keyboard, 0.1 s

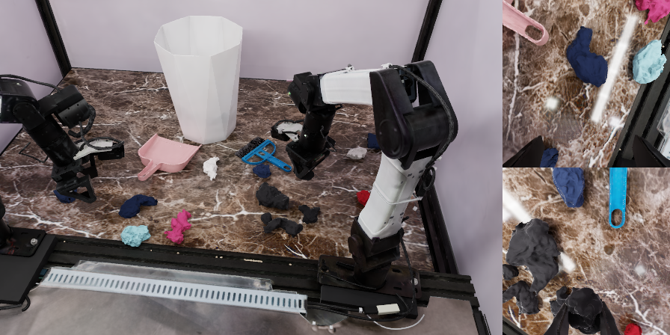R 122 689 713, -11 99 7, 72 2 70, 26. L -362 679 655, 31 95 -1, 24 -9 -97, 82. Camera 767, 0 69 72, 100 0 0

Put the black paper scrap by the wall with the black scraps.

R> a1 f9 s2 x7 L> d7 s2 q2 j1
